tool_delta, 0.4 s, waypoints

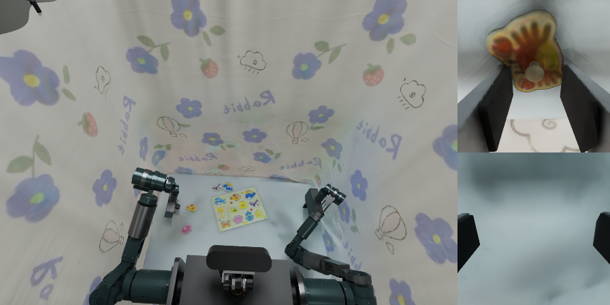R 448 1174 474, -6 100 -4, -4 -4 -100, 80. L -361 1228 520, -34 94 1, -4 0 -100, 33. Camera 1251, 0 79 62, 100 0 0

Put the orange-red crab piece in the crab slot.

R499499498500500500499 L500499502500500500467
